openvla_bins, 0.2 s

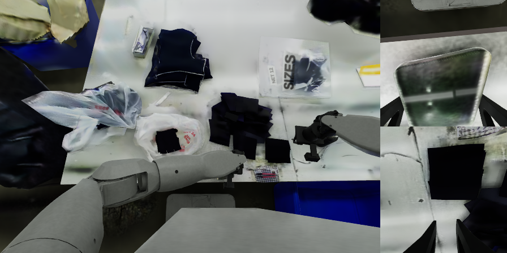R 467 63 817, 1 35 94, -99 -10 5, 21. L 174 203 914, 0 35 94, -100 -9 3, 80. Base. Head 0 69. Camera 955, -1 -36 -93

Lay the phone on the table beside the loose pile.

128 128 128 128 128 128 63 127 128 132 128 127 128 184 128 128 128 128 128
